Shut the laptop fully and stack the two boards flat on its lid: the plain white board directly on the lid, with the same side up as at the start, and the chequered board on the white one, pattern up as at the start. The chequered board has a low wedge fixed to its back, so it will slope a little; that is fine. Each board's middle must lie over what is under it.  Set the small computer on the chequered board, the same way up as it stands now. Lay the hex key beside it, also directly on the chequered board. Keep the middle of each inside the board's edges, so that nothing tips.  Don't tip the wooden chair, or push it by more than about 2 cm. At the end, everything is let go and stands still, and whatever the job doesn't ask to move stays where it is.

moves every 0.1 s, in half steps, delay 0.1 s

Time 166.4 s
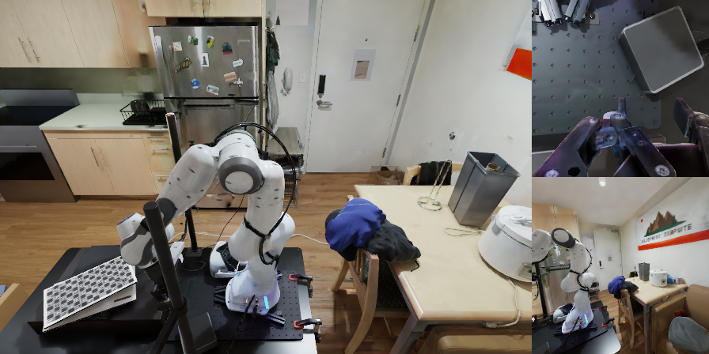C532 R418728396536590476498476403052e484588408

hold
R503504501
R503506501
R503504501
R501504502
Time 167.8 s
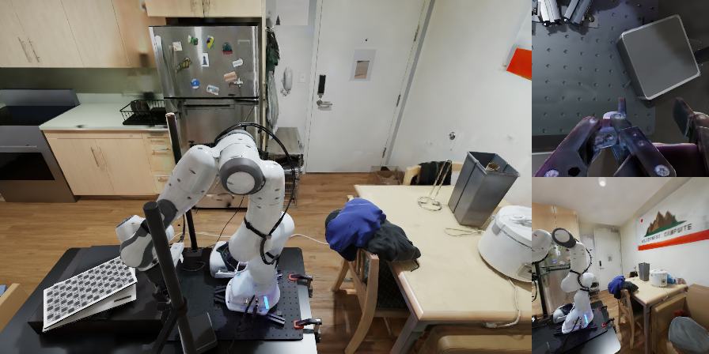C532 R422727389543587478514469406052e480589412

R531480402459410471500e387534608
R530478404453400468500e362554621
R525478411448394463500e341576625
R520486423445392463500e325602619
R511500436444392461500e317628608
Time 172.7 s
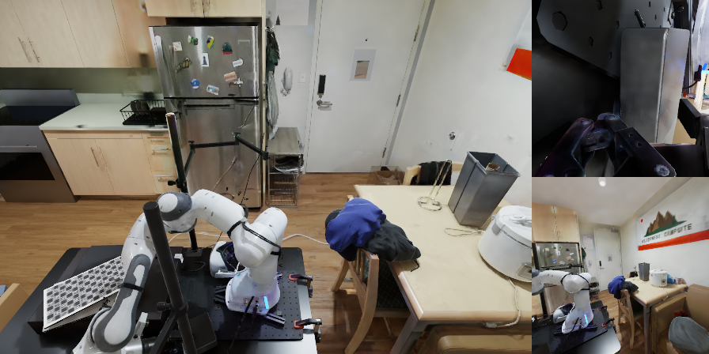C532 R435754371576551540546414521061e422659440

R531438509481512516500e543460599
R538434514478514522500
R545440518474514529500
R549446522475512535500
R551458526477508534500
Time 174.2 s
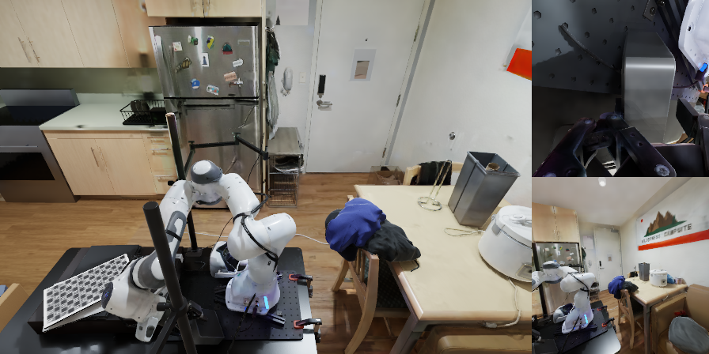C532 R444741380564575516569434531050e444651473

R510506506496498502492
R509504504496498502460
R509502504496498502460
R509502504496498502461
R509500504496498502461
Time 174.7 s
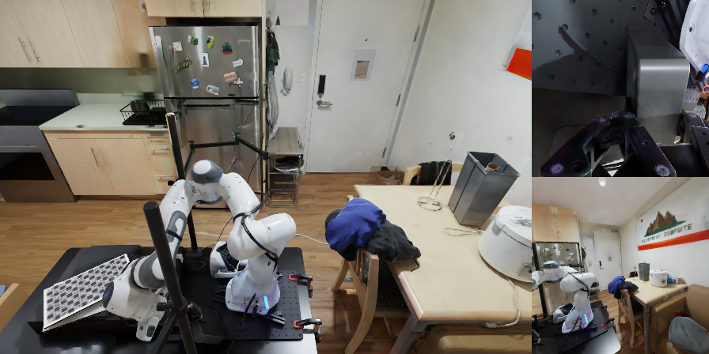C532 R444741380564575515569435532039e444650474

R507500505498498501461
R507498505
R505482506
R504466507498496496490
R501442511500496496490
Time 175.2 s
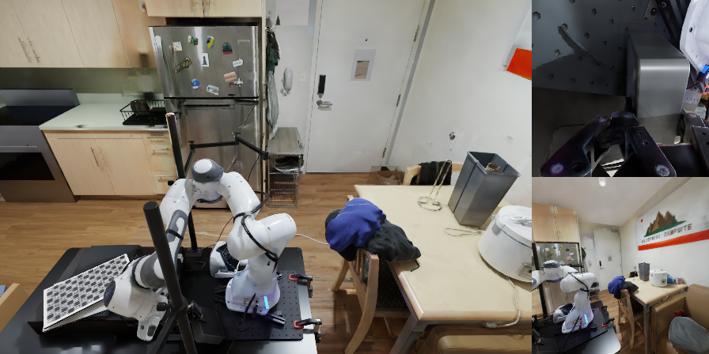C532 R445741380563576515569436533039e445649474

R496418511501496493490
R495402512503496492490
R493398513504494491490
R492412511504496491490
R491426509503496492490
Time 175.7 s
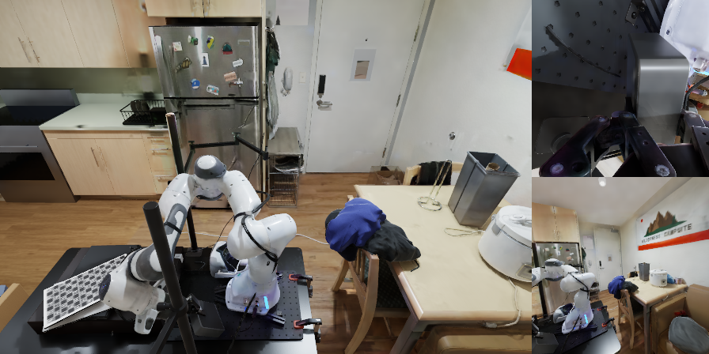C532 R444730381564574518567434534039e446645474

R494446505501498493490
R496458504501498493490
R497466504501500493490
R497468504501500493490
R496468502499500494490
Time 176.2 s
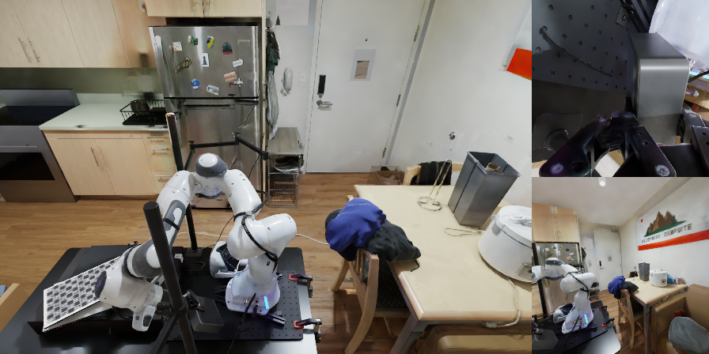C532 R444727382564574519567433534039e447643473

R496468502499500494490
R495472503
R495480503
R497490504
hold
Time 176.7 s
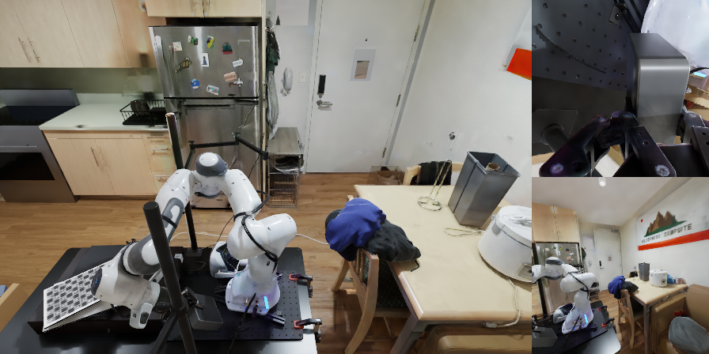C532 R443723382566572519565432534039e447642473

hold
hold
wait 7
R486492503502490499490
R469482509502482499490
R442466514504468498490
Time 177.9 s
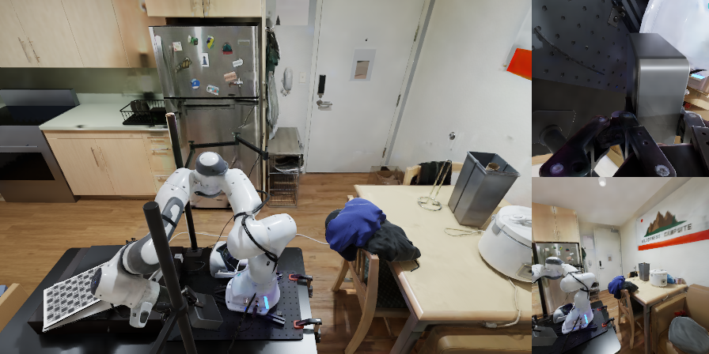C532 R443723384567572521563431536039e446641471

R416454515506460499490
R398444515507452501490
R386442515508448503490
R382440519508444503490
R379442523511444504490
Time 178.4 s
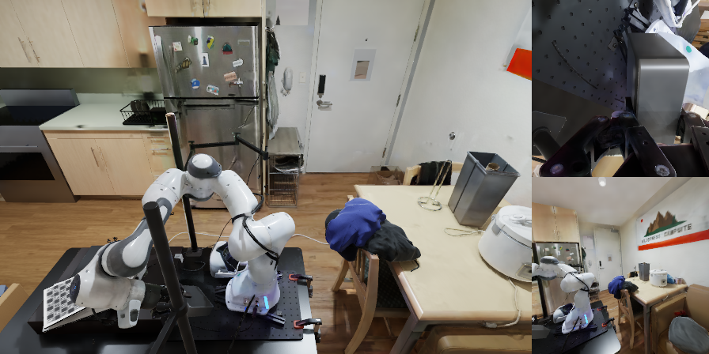C532 R430713387561569539549429551039e439639463

R378442525511444504490
R379442527511446504490
R379440527510446502490
R378440530510446502490
R378438530513446503490
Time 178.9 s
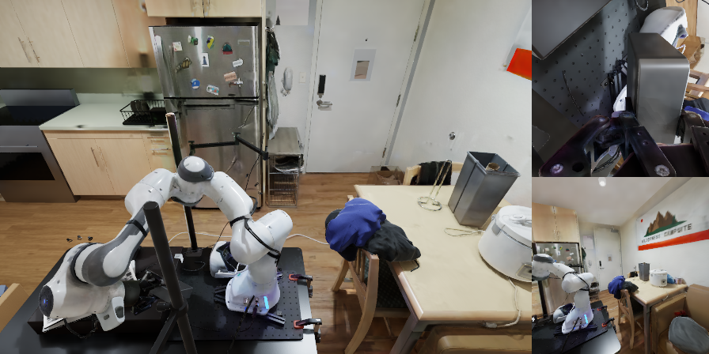C532 R412703392544568559528427563039e434635451

R380438529513446503490
R382442528513448503490
R384448527513448503490
R410462521512462505490
R409472519512462505490
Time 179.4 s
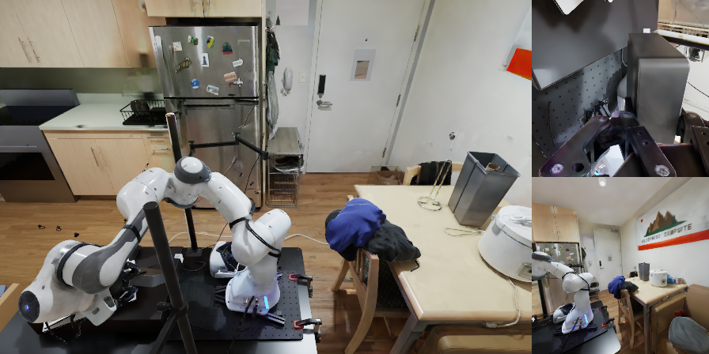C532 R393694396522566572504426567039e432631444

R402480518511458508490
R387490516512452510490
R381498513513450512490
R410502507510462511490
R409508506510460511490
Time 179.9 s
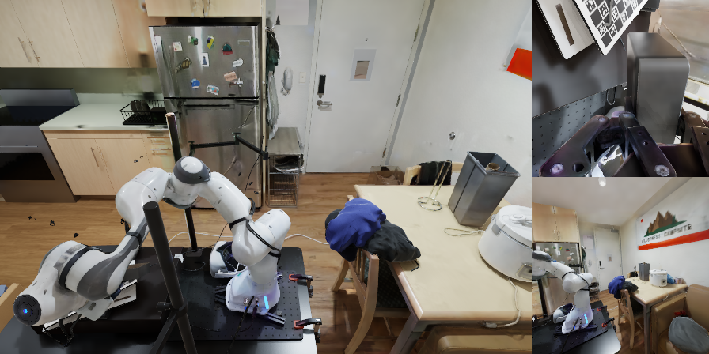C532 R379693398503564577489424564039e432631443

R403510506509456513490
R386512510510450515490
R379512514510446515490
R409508514509460513490
R409504514511458513490
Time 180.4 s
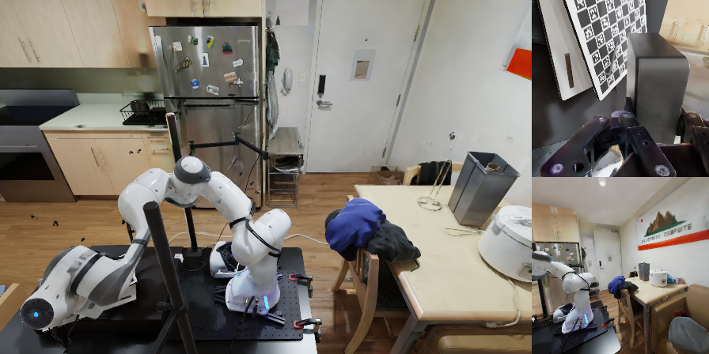C532 R362696398480563575474423558039e433631446

R403502511510454515490
R388502509511448517490
R382504510511444517490
R382506510510444515490
R387504507510446515490e531474527
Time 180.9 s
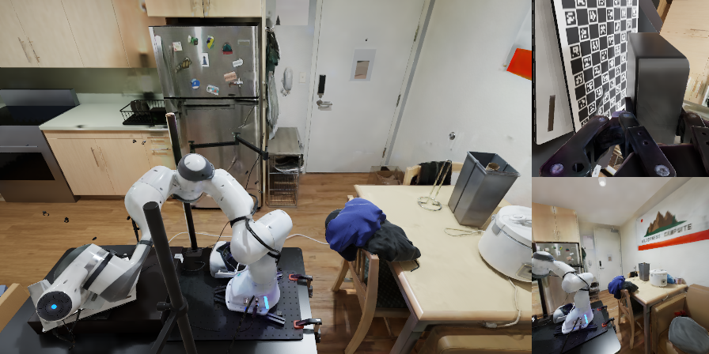C532 R344698400457561566460421547039e436630451

R415500505510458515490e527468513
R428500500510466515490
R438500497508470516490
R440502492508472516490
R452500493505480515490e513470487
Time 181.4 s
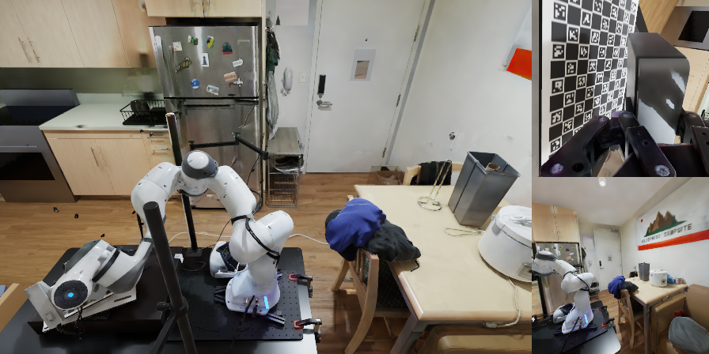C532 R334701401445559558454420537039e439629455

R462506495504484513490e510468479
R468504494504488513490
R470500493504490513490
R472500489504492513490
R471504488503492514490e500472469
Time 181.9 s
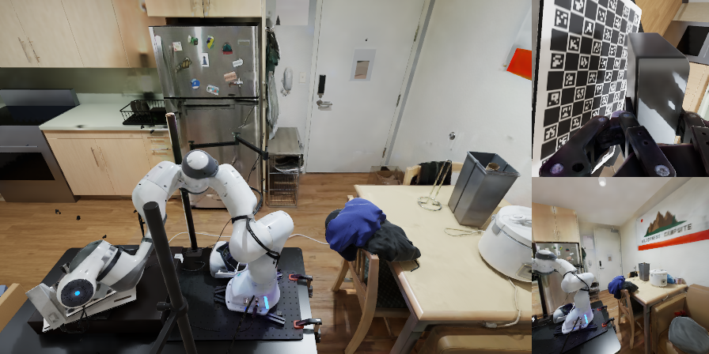C532 R332704402442559557452419535039e440627454

R470506486503492514490e500472464
R469504487503494514490
R471494488501496515490
R475490486499498516490
R477488485499498516490
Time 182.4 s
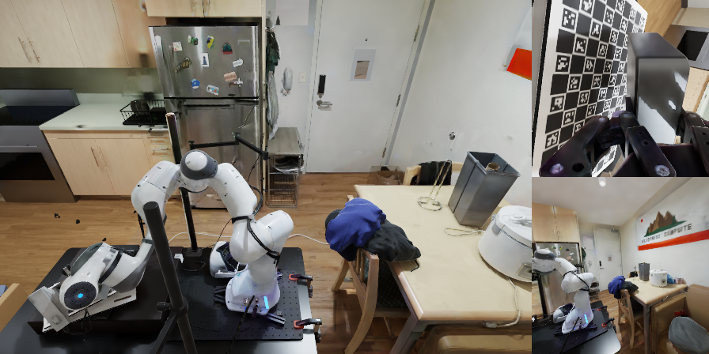C532 R331707402441558556451419532039e440625452

R477490485498498514490
R479490484498498514490
R479492484498498514490
R480490488500498513490
R485492492501498511490
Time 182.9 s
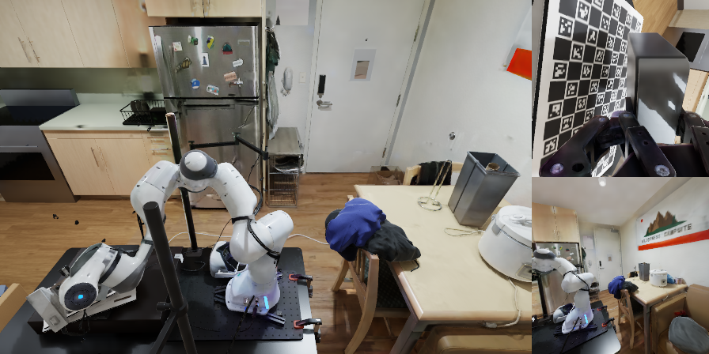C532 R329706401439556555454417532039e440625451

R492494497499500507490
hold
hold
R501504502
R503504501
